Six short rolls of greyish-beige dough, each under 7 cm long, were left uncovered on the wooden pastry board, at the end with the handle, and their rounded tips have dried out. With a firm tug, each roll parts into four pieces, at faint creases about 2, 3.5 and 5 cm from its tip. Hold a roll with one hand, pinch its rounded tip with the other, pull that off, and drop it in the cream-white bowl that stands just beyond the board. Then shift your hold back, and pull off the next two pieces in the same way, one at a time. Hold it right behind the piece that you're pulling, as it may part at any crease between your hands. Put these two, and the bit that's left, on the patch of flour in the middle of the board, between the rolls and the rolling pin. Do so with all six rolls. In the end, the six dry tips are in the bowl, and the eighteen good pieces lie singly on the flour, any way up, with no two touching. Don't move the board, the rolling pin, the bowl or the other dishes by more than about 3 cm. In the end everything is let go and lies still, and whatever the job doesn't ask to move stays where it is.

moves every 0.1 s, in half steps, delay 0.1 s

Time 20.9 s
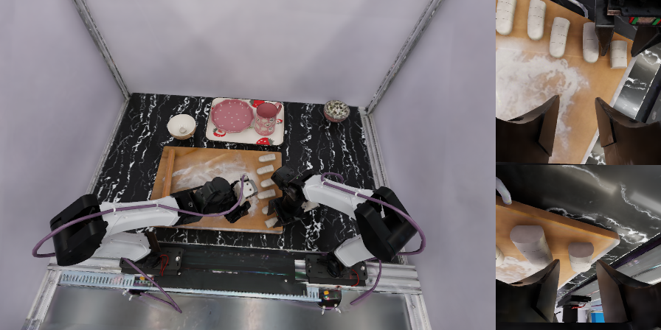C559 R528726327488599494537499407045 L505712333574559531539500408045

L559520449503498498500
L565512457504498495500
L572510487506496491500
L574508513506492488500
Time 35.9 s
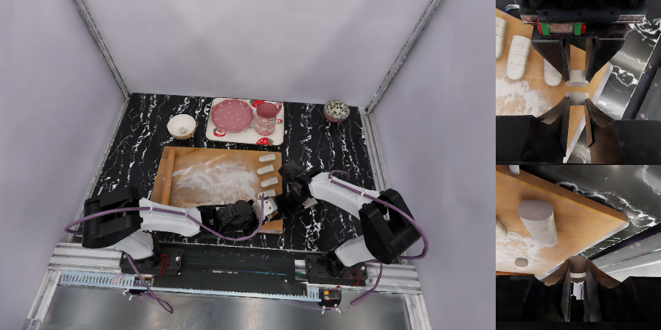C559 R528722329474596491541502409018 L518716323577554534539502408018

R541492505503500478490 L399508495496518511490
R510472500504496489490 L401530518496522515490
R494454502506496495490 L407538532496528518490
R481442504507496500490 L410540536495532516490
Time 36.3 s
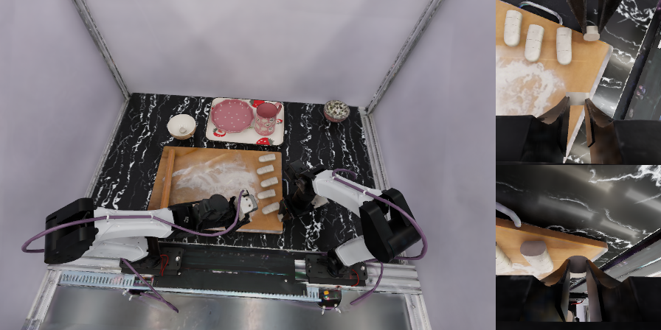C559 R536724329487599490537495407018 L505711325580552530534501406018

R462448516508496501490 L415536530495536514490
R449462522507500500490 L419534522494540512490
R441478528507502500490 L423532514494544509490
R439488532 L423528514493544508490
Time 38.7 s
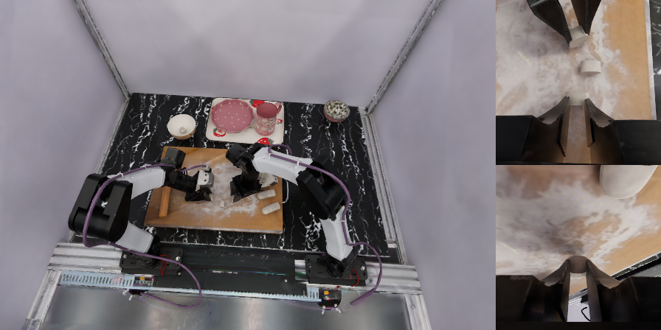C559 R494727348488599491541496409018 L473723347582556495494499400018

R488512504 L498528497
R486506505 L498520497
R488502504 L498516497
R490500503 L496516495
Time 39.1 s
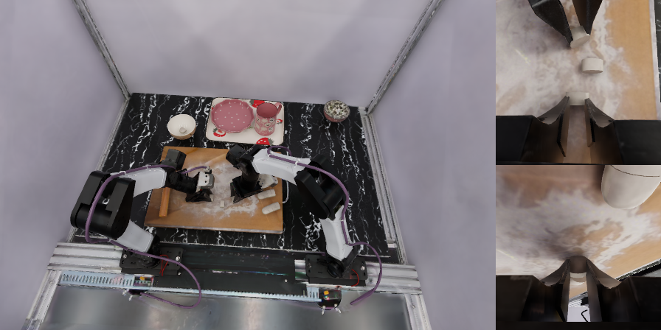C559 R494729348488599491541496409018 L473725348583556495494500400018

R490500503 L495516494
R490502503 L495516494
R491500502 L495514494
R494500502 L498508497
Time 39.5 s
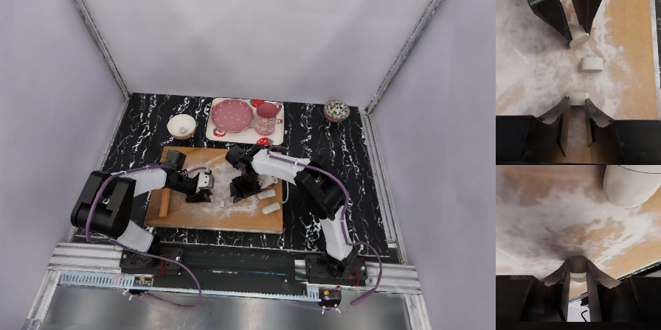C559 R493729347488599491541497409018 L473726347583556495494500400018

R497500502
hold
hold
hold
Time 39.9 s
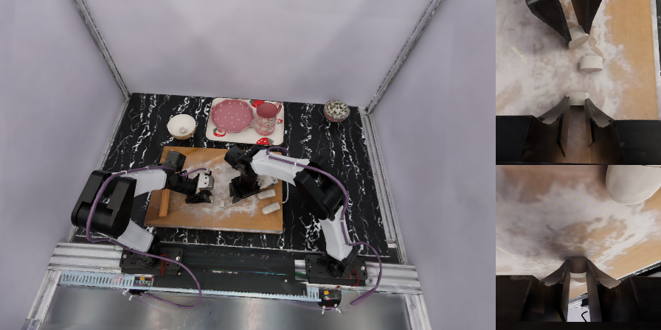C559 R493729348488599492541498409018 L473727347583556495494500400018

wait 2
R500500500500500500522 L499502498498498501523
R500498500500500500522 L499502498498498501523
R500498500500500500520 L499500498498498501521
hold
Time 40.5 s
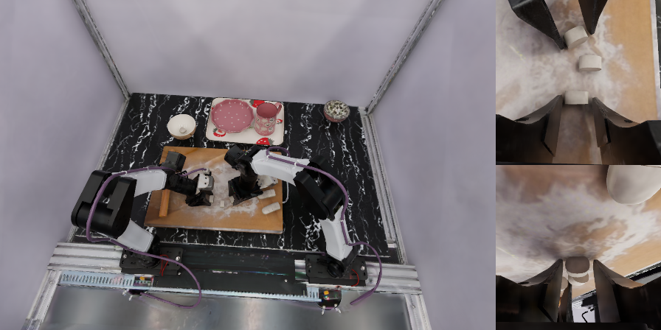C559 R493729348488599493541498409038 L473727347583556495494499400039

hold
hold
hold
R503470498 L501456502
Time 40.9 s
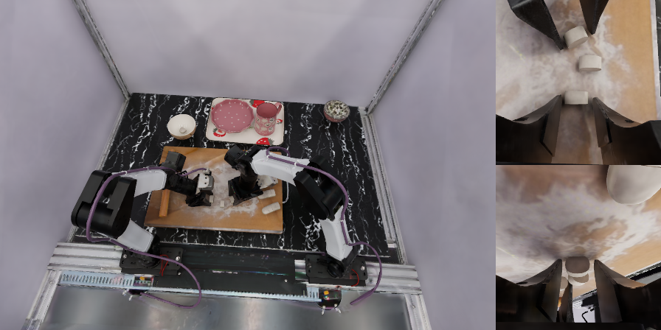C559 R493729348488599493541498409039 L473727347583556495495499400040

R508442494 L501414502
R523428491500500500506 L528408494503490500505
R534416490501500502506 L557420486503482500505
R537416490 L565460470495478504500
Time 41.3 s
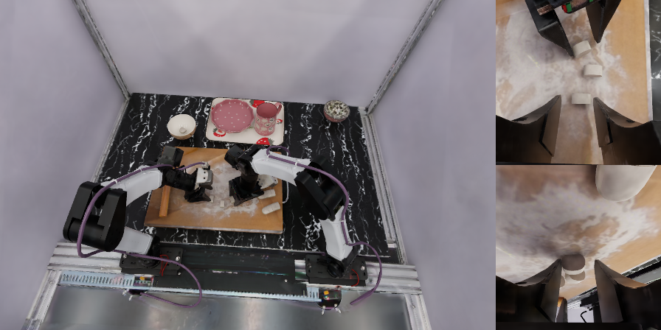C559 R494726346490599491541496409044 L476715347583555500498504400044

R559432486 L570490471491472504500
R583458481 L572502487492466503500
R605480477 L578502492497464502500
R607482481 L586494499502462499500
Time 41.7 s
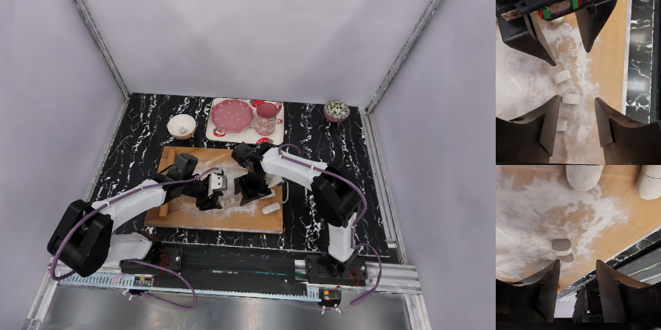C559 R501719344489599492540497408044 L485715339582558502503498400044

R601480483502496503500 L588488505506458498500
R594480483504494505500 L588484508508458497500
R582496487505494506500 L589488506506456495500
R572512489505492506500 L589492509506456495500
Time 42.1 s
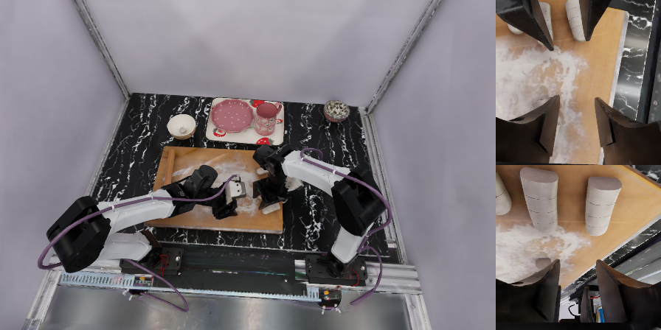C559 R519719340490599491538495408044 L499716333579560512516497401044

R560524491505492506500 L588486512508458494500
R541516495505492506500 L574474523511464492500
R520500503506494508500 L569468536513470488500
R504488509509494508500 L561474539514474485500
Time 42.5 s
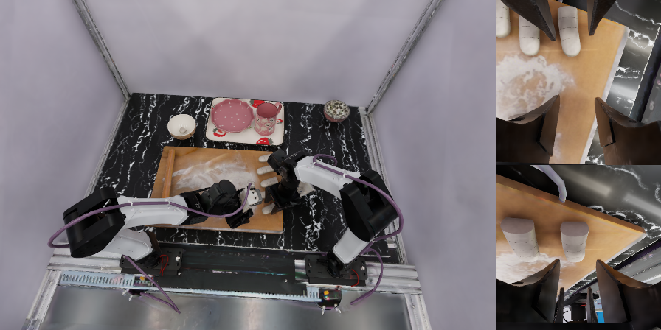C559 R527724338491599490540494408044 L508719330575563522529498404044

R500486507508496507500 L560484535512480486500
R501486504505498506500 L557486527511484487500
R504488502504498505500 L556478526511488487500
R504488502504498505500 L553470525512490486500
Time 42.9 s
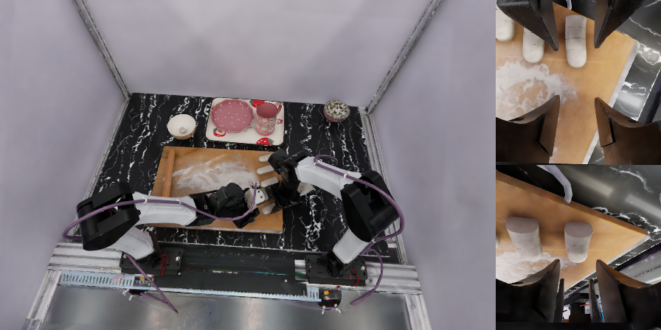C559 R526723339490599491541496409044 L511722332573564526535498406044

R504488502 L552470524512492486500
R503492500 L548474522511492487500
L547478520511492487500
R500502497 L546476518511494487500
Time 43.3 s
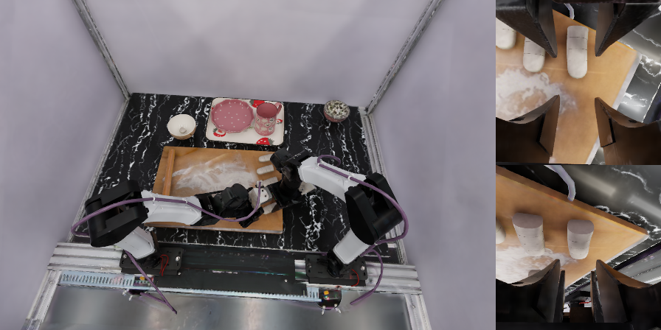C559 R527722339488599494541499409044 L515723333572563529538498408044

R500502497 L540472518511494487500
L536468516511496487500
L535466517512496489500
L533468515512498489500
